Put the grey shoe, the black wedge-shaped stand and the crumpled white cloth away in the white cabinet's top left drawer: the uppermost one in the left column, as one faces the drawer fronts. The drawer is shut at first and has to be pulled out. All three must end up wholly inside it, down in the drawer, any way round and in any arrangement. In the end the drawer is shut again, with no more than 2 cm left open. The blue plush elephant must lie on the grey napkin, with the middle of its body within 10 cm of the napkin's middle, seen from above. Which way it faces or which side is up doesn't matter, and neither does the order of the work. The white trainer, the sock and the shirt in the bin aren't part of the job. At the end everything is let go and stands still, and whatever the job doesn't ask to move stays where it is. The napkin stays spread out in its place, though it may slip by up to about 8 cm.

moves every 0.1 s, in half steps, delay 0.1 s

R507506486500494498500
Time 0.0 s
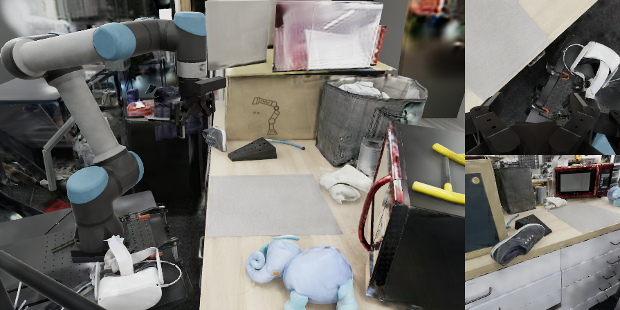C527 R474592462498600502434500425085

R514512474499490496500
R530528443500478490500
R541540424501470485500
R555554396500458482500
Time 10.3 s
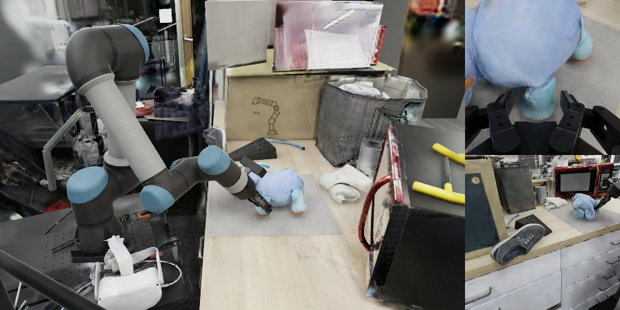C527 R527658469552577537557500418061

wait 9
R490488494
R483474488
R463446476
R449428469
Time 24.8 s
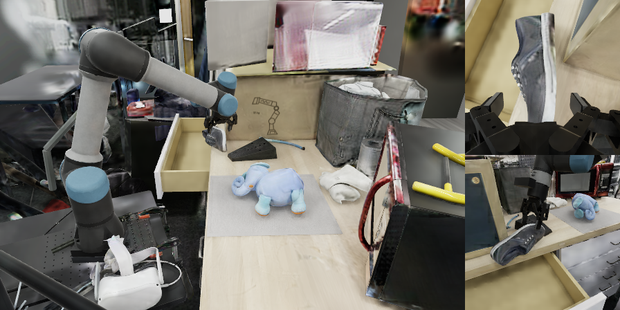C527 R486648594486591540594500533085

R488552519
R487546515
R492528508
R493514504
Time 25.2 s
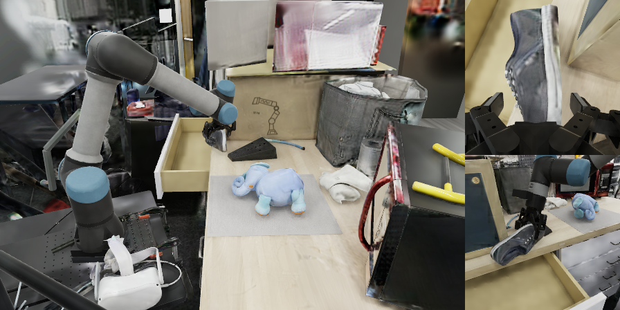C527 R485656597486591540594500533085

R496506499
R496504499
R496504499
R496504499
R498502499
hold
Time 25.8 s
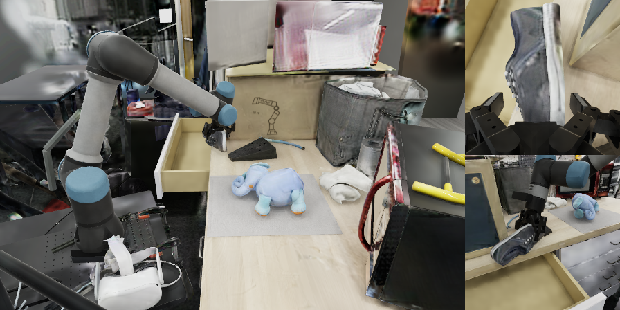C527 R484656597486591540594500533085

hold
R498502500500498500460
R500500500500498500460
R500500500500500500460
R500498500500500500460
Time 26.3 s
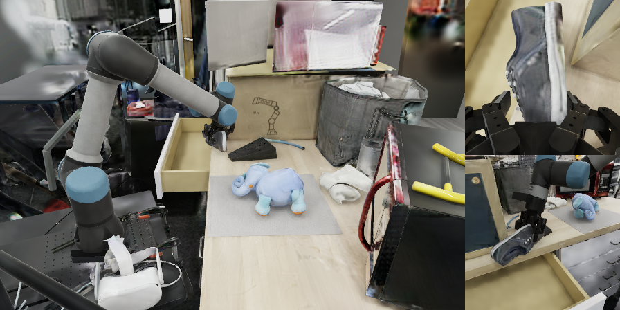C527 R484656597485591539594501534065

R500498500500500500460
R500498500500500500460
R500498500500500500460
hold
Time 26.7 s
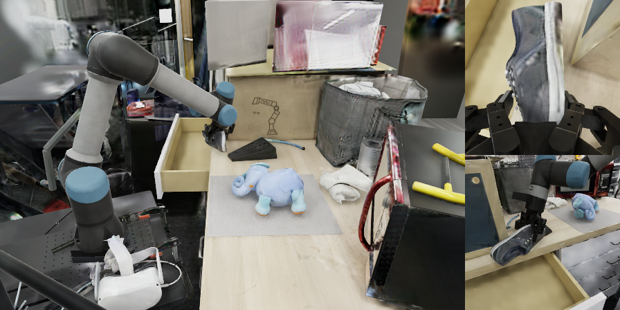C527 R484656597485591539594501533061

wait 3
R500488500
R498480499
R495460497
R495446497
R496444499
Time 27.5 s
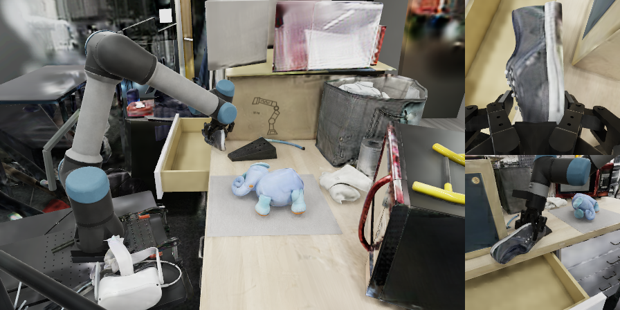C527 R483652596485591539594502533061

R498454500
R500470502
R503480503
R503488503
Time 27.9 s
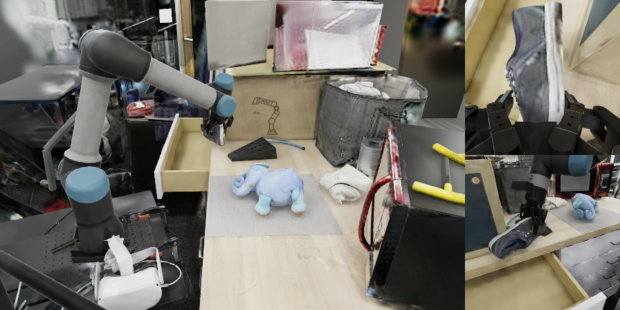C527 R483648596485591539594502533061

R503488503
R502492501
R502494501
hold
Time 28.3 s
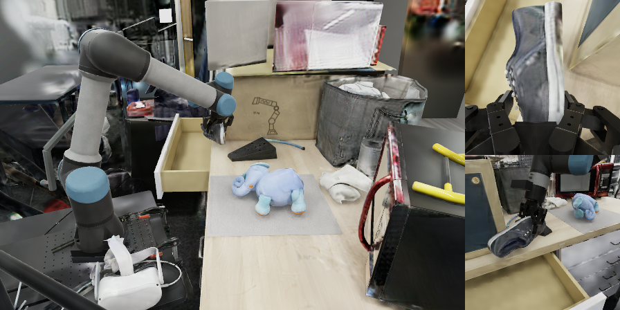C527 R483647596485591539594501534061

hold
hold
hold
R487500505500502500490
R474502512500506500490
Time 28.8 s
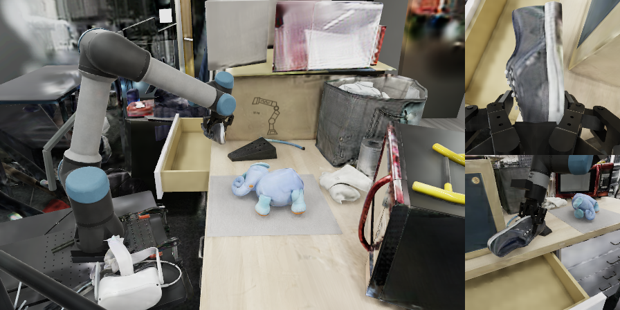C527 R483646597485591539594501533061

R443506528500512500490
R423508539500516500490
R396512556500520500490
R386514566500522500490
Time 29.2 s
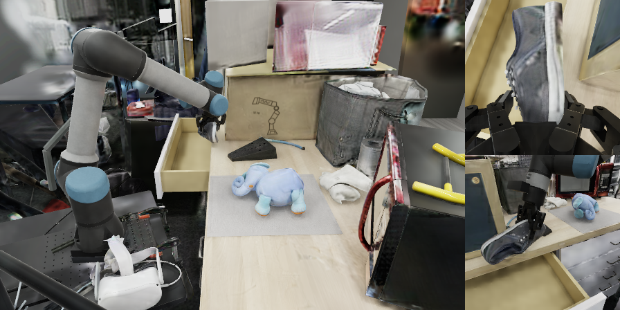C527 R471647603489591541597500525061

R390524588500522500490
R406532603500520500490
R437546622499516502490
R460550631497512503490
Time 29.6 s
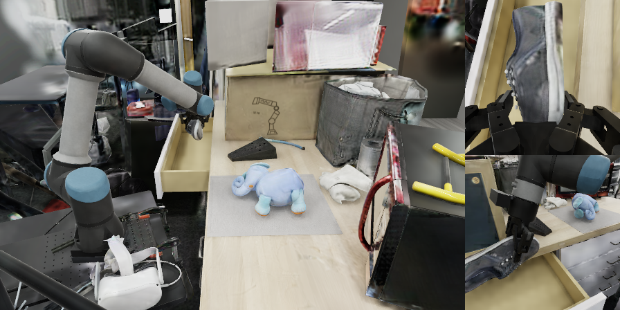C527 R455650619495591542599499514060

R482552638496508501490
R486554639496506501490
R489556641
R488558639496504501490
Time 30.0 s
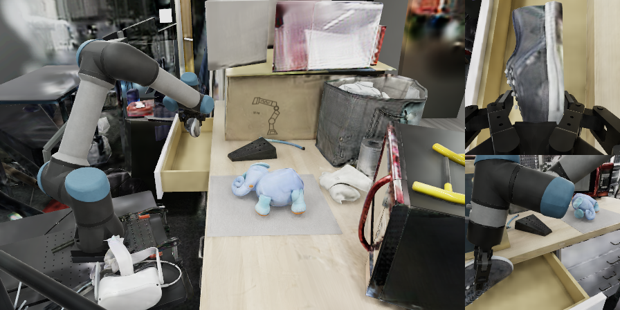C527 R451658647496591541600500508060

R488558639496506501490
R490558638496506501490
R488556639498506500490
R488558637496506501490
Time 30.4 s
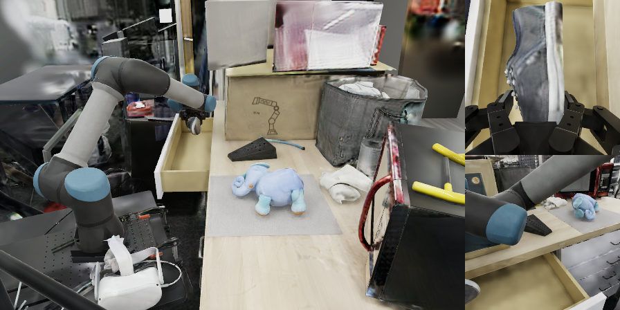C527 R449665669498591541600500506060

R489570618496506501490
R493582600
R495600563
R496608542
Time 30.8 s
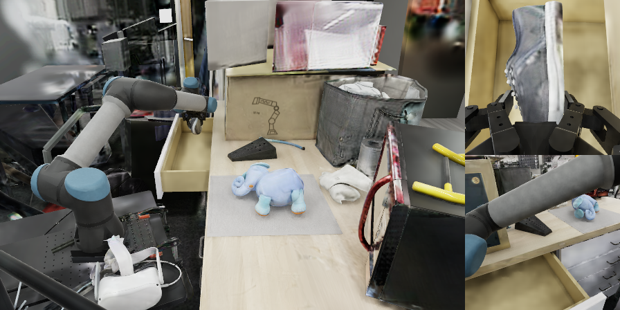C527 R448677692499592540600500503060

R496600517
R498586511
R498566500
R498558499
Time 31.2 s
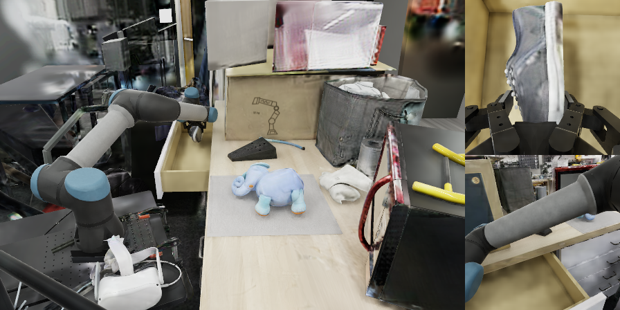C527 R448691694499592540600500503060

R498538499
R498528499
R500516498498502500525
R499514496498502500525
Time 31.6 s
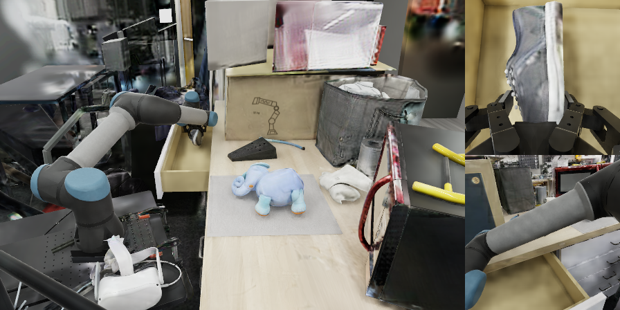C527 R448694695499592540600500503060

R499514496498500500525
R497514497498500500518
R498512499498500500506
R500508498
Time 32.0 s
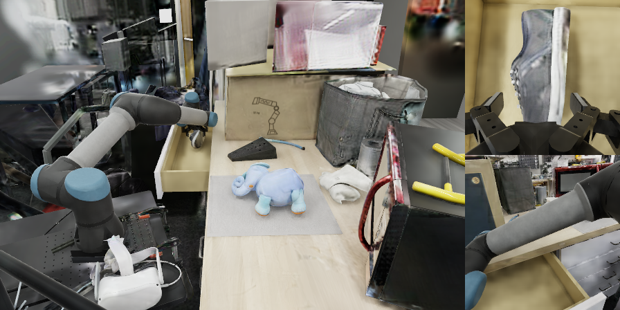C527 R448695694499592539600500502085

R500506498
hold
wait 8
R501486494
R501472487
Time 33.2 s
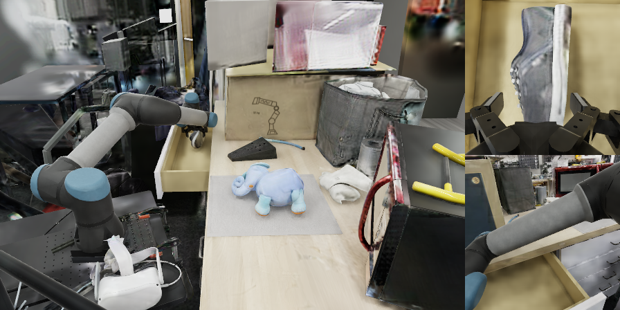C527 R447696694499592539600500502085

R502436475
R502410467
R505382452
R506376441502504500500
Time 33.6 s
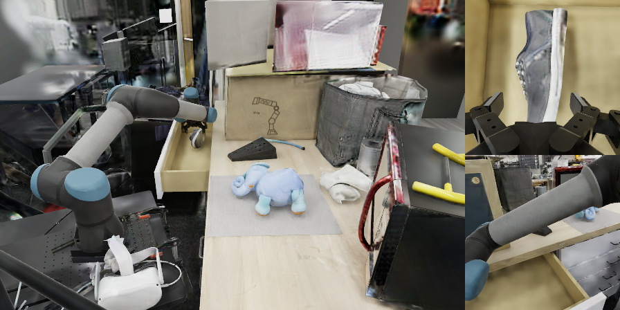C527 R447686689499592538600501502085

R514384414502510500500
R518394395502518500500
R525410375502522500500
R526418370502526500500
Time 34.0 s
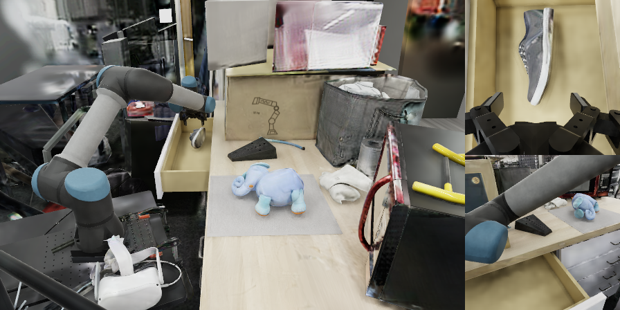C527 R449668673501593538600501496085

R529426363501528498500
R527426364501528498500
R527428364500528498500
R529428363500528500500
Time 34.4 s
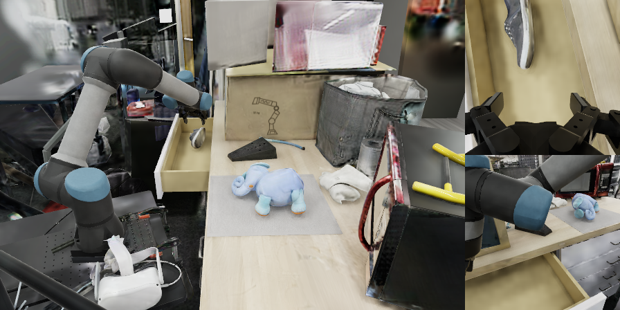C527 R453657648508593537598500479085

R533430363502530500500
R537432362502530500500
R548440365501534498500
R556446365501538498500
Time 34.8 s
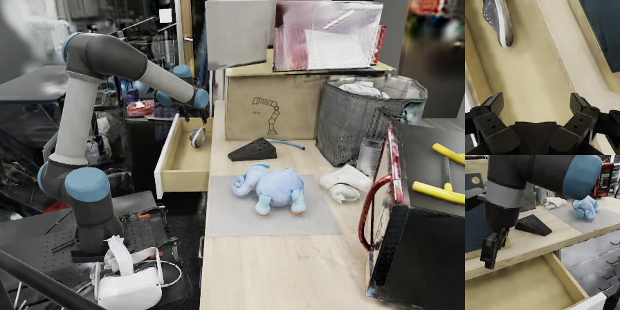C527 R459646623514593535592501462085

R571458370503542497500
R580464372503546497500
R594476379503548497500
R601482383503552497500
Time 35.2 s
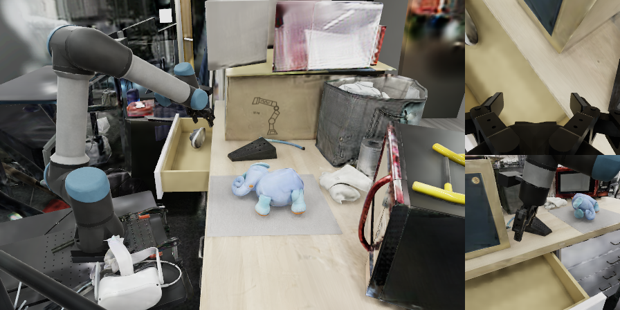C527 R471640600523592530579500439085

R612490391503552495500
R615494396503554495500
R604498409503548495500
R589498419503544497500
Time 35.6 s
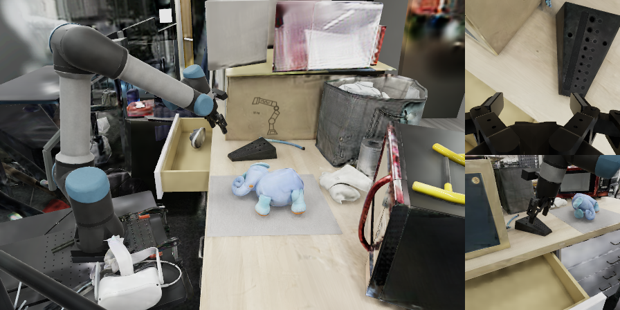C527 R493640579535591521552500415085

R564496441503530497500
R547496458501522498500
R524498480501510498500
R510498491
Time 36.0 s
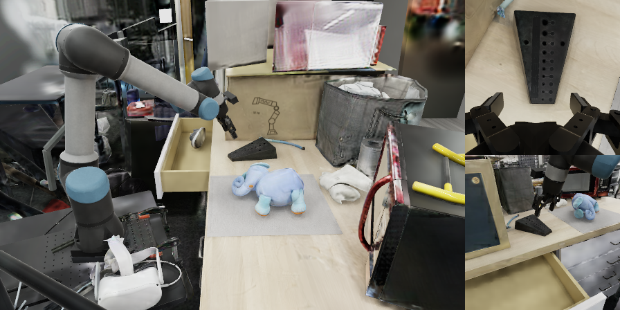C527 R501640571539591517539500408085

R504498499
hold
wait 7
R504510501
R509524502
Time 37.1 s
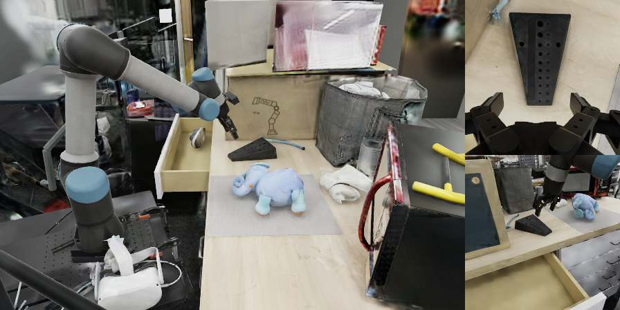C527 R502640570539591516538500408085

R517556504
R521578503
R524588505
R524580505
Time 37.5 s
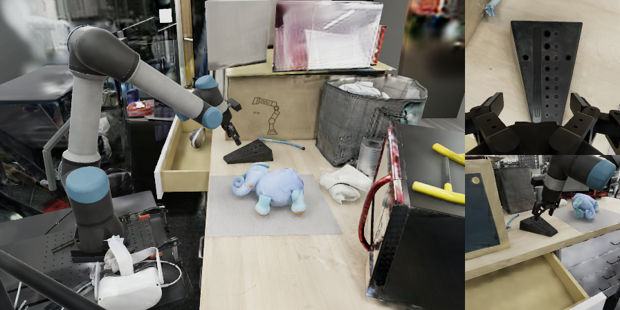C527 R506649571540590517538500407085

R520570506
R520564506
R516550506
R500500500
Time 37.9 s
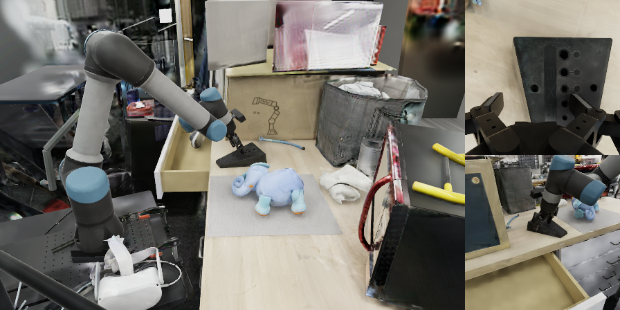C527 R509658572540590517538500407085

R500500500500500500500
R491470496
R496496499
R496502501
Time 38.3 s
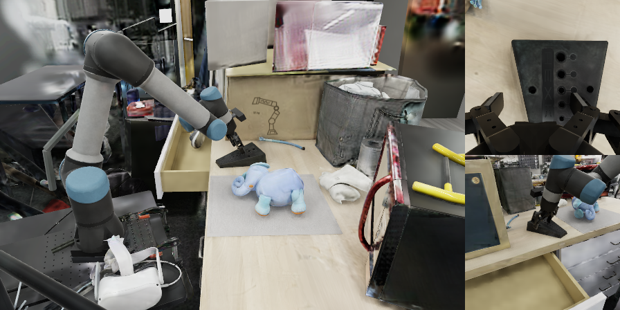C527 R510658572540590517537500407085

R496502499
R486492493
R476482485
R455474466
R439474451
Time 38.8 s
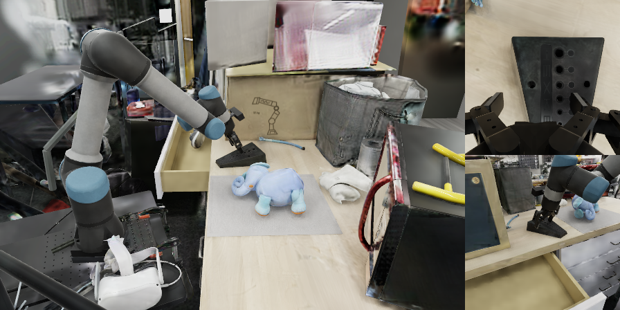C527 R507656570540590517538500407085

R431484436499498502500
R435494433
R457518451
R478532470498498500500
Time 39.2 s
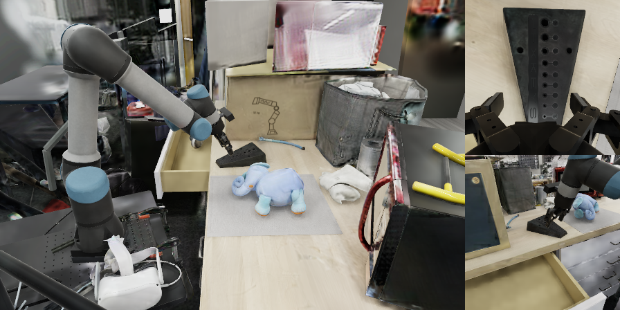C527 R496654559539591516538500408085

R504544493
R512548499
R516546506
R516540506
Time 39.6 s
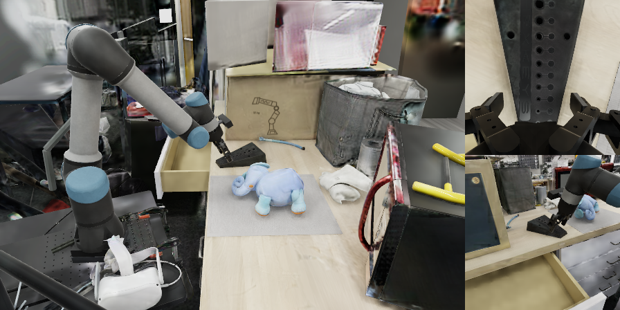C527 R496661558539591516539500408085

R509524504
R504512501
hold
hold
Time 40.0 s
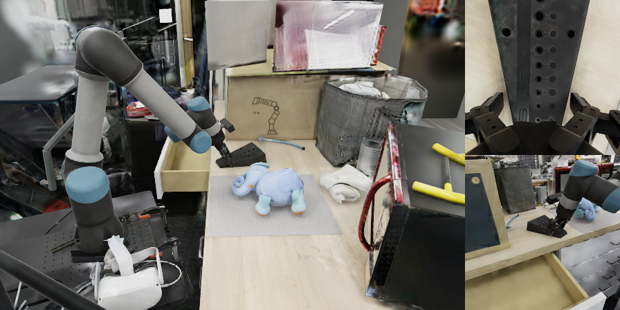C527 R498665558539591516539499408085

R500502500500500502460
R500502500500500502460
R500502500500500500460
R500502500500500500460
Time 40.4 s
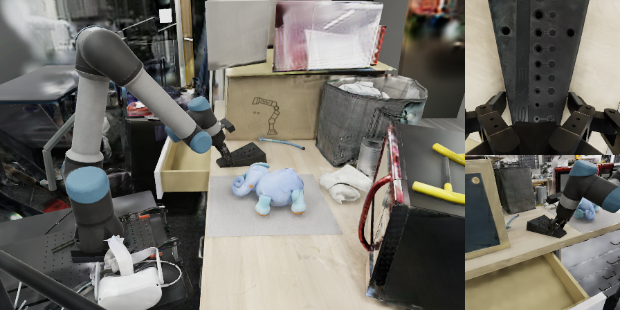C527 R498665558539591516539500408077

R500502500500500500460
R498502500500500502460
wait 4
R498492499498500507490
R498484499495500514490
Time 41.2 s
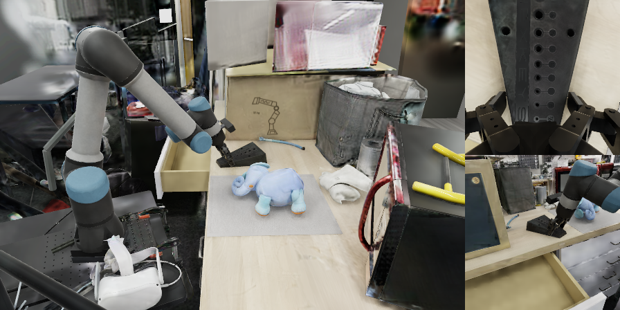C527 R498665558538591516539500408077

R496464499488500528490
R498448499485500539490
R495424497479500550490
R493414496477502557490
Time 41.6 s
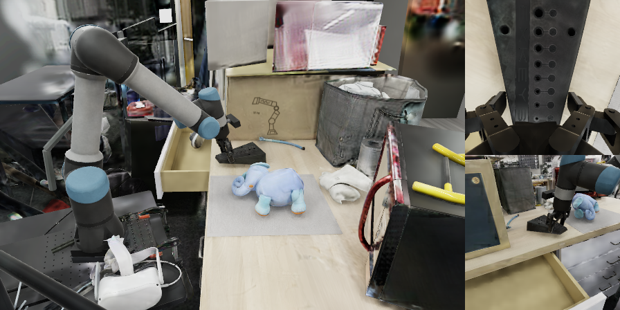C527 R497658558516598507539500408077

R488400495476500561490
R486396495474500564490
R488394495477500557490
R491396496479500548490
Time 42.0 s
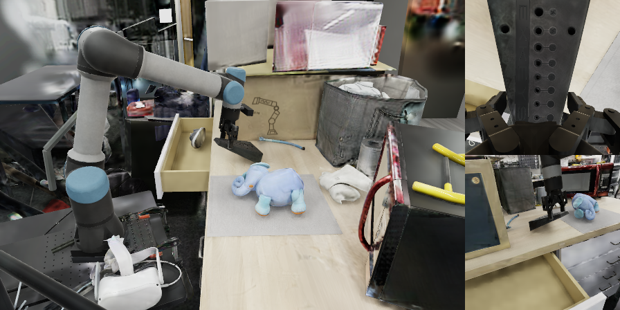C527 R494640557476597491539501408077

R495418497487500532490
R496440499491500523490
R500472500497500511490
R502486500
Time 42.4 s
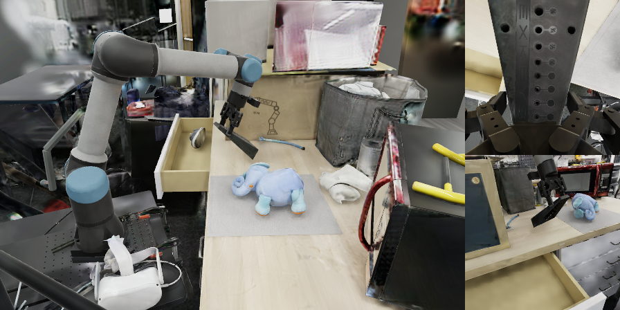C527 R493628556460590484538501408076

hold
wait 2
R487498505500496498490
R474498510500492498490
R441496520500480498490
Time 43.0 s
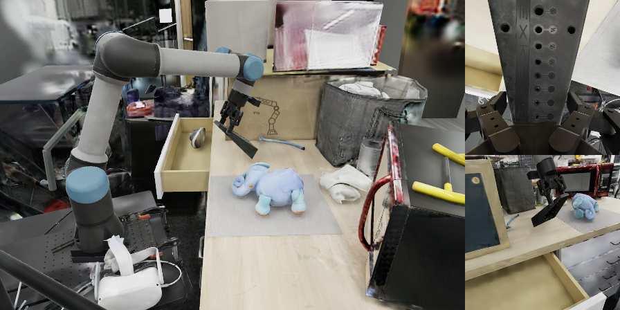C527 R491628557461590483540500408076

R420494526500472500490
R385492536500462500490
R370492542500458500490
R367496561500448498490
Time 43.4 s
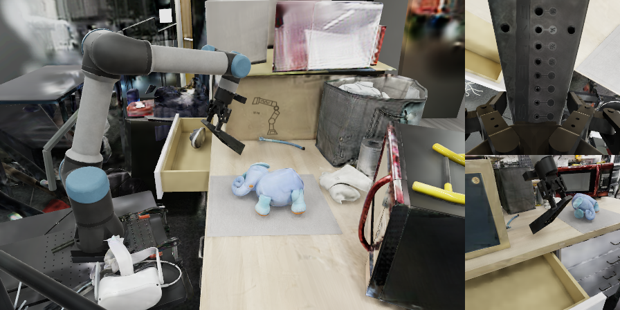C527 R477627561464590477555501417076

R374500574501442498490
R398508599501436498490
R416514613500434500490
R447524632500432500490
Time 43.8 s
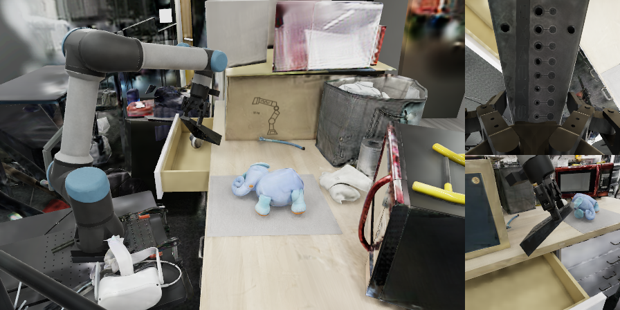C527 R456628576475591466581500441076

R463528638500432500490
R478540641500436500490
R482548638500440500490
R486574614500458500490
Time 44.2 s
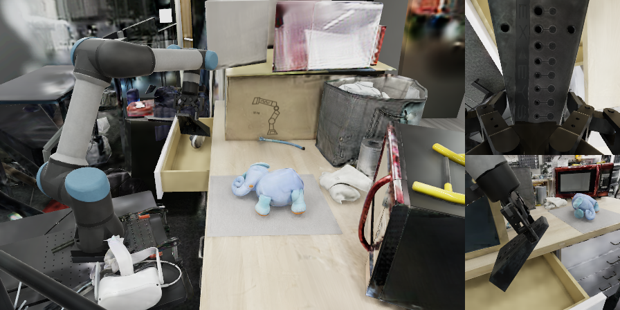C527 R449635603492591458599501483076

R490590595500472500490
R493610572500490498490
R495616563
R497624554508500498490
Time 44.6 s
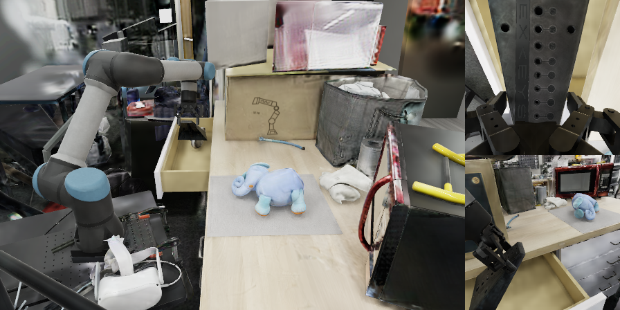C527 R448650617497591458600500495076

R496626552515498501490
R497622540537500499490
R496618528555500497490
R496608517567500496490
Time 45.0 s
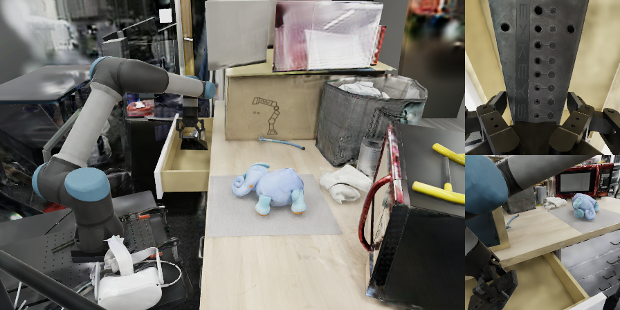C527 R448672625498596471600501495076

R498594519567498496490
R500576516557500497490
R501562512549500498490
R500550508539500499490
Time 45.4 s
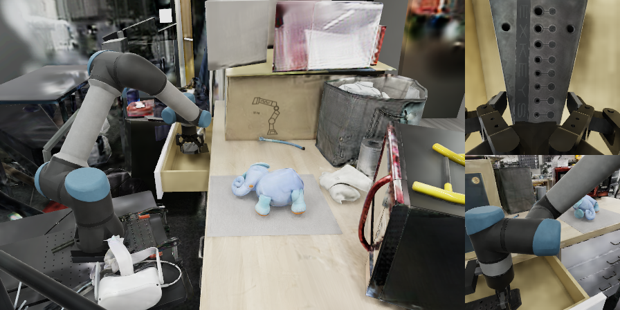C527 R448690629500600510600500495076

R499548502533500498490
R498548500530500497490
R498548500529500499490
R500544500525500500490
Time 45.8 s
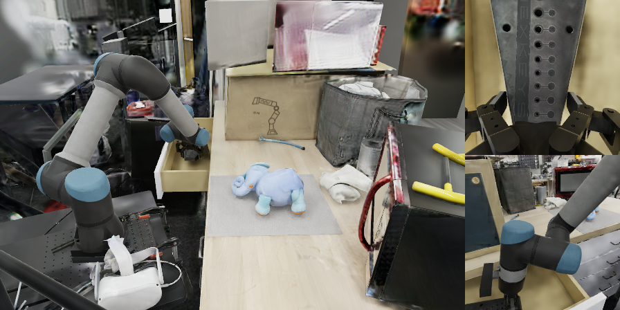C527 R448699630502594534600500495076

R498536499521500501490
R497522497512500499490
R497512497
R499504496500500500514
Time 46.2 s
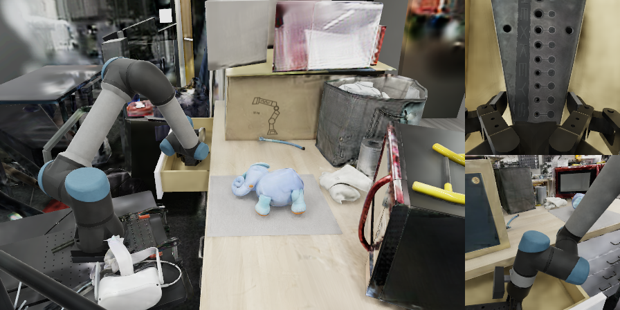C527 R448703630501591542600501495076

R497504497498500500510
R497504497498500500510
R498504499498500500505
hold
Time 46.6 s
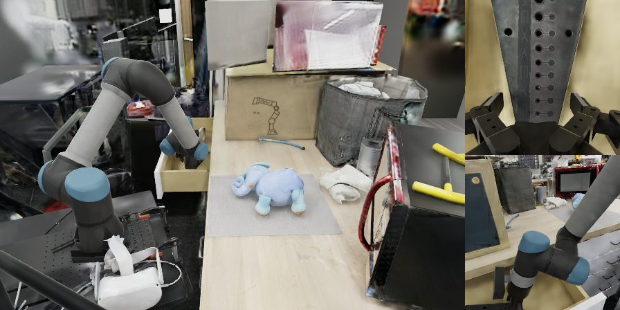C527 R448704630501591542600501495085

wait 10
R501486494
R499472488
R500440473
R499416463
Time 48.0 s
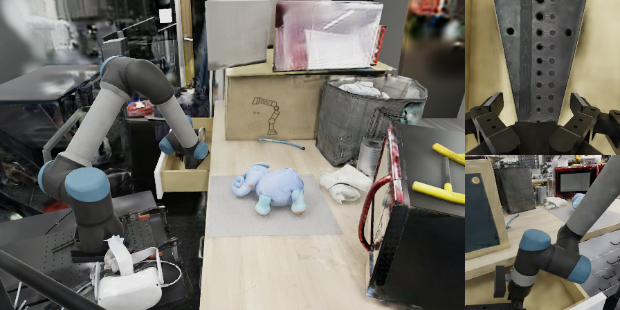C527 R447700628501591541600501495085

R504388450
R505378445
R515372433500504498500
R521372425499508496500
